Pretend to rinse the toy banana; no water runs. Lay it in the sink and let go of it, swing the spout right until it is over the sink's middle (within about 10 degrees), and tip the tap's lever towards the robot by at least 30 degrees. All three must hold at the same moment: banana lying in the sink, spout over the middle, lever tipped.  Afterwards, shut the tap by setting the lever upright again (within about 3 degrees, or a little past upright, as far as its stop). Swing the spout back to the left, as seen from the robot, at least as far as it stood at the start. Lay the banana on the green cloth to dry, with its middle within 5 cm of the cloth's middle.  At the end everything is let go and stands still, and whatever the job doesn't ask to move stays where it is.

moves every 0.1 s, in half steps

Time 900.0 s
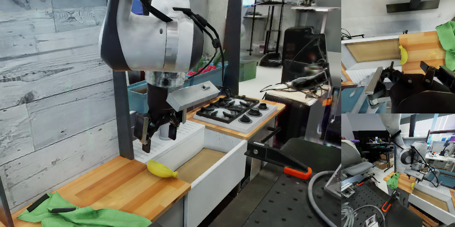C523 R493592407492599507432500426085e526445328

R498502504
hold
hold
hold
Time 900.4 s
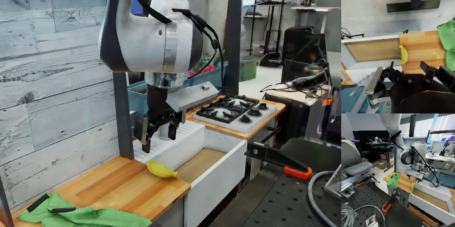C523 R493592408492599507432500426085e526446328

hold
hold
R500526498500496500482
R498548498500494500482
R496554498500494500485
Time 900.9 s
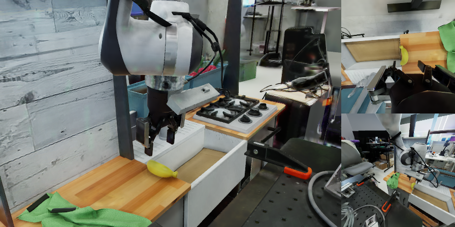C523 R493595407493600507434500425070e525448328

R492560499500496500489
R490554503500496502495
R488548505
R489540507
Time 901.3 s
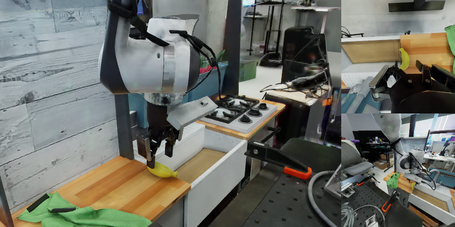C523 R493602407494600507435502424062e524454329

R489532507
R491522507
R490518505
R492518505
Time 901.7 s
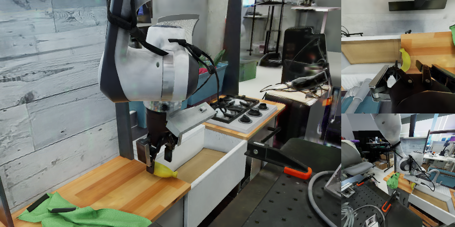C523 R493606407495600508436502423062e524457330

R492520505
R492522505
R492520503
R492514503
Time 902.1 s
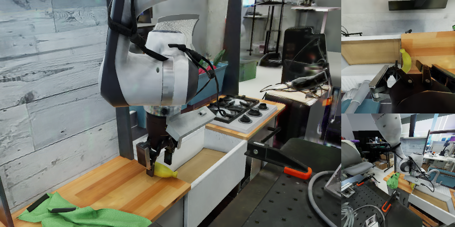C523 R493608407494600508436502423062e524460330

R492508503
R492504503498502504460
R492502503496502504460
R494500503498502504460
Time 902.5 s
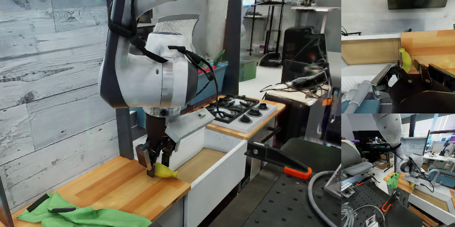C523 R492609408493600507435501424045e524460331

R498500500498500502460
R500500498498500502460
R500500498500498500469
R502500496500498500474
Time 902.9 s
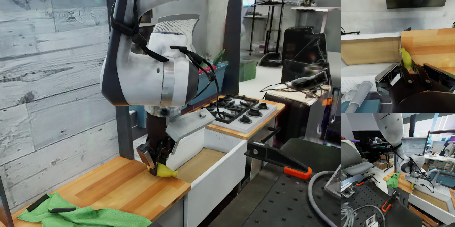C523 R492609408492599507435500424026e525460332

R502500496500498498474
R502500496500500498475
R502500496
R502500496
R502500496
R502500496
R502500496
R502500496
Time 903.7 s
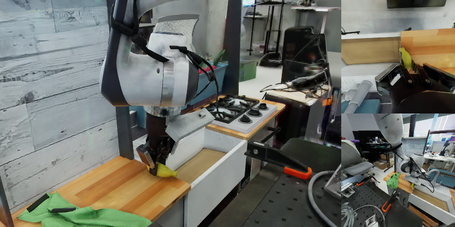C523 R491609408492599507436500424025e525460332

R502500496
R504500496
R504500496
R504500496
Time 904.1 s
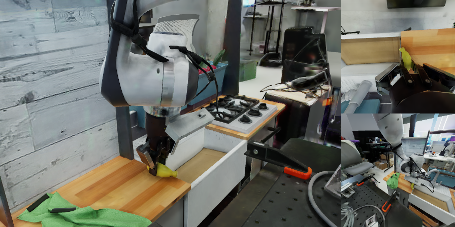C523 R491609408492599507435500424025e525460332

R504500496
R504500496
R504500496
R508470495500502500490
R511438493500506500490
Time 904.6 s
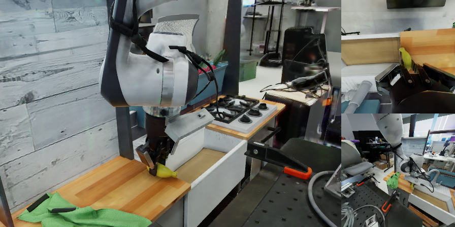C523 R492609407492599507435500424025e525459331

R524414497500520500490
R533396505500532500490
R551420523500542502490
R564450537498546502490
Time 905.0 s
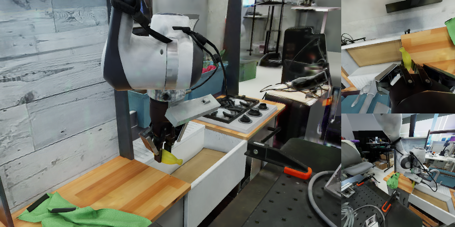C523 R495600409495599509427502432025e525452329

R556476534496538504490
R553496549496530504490
R549504561496526504490
R548512577497524506490
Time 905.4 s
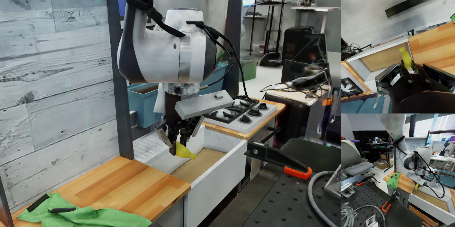C523 R505598414497599510416503445025e526451330

R531512567497518506490
R526524574497516508490
R524534580499516506490
R527540588499516506490
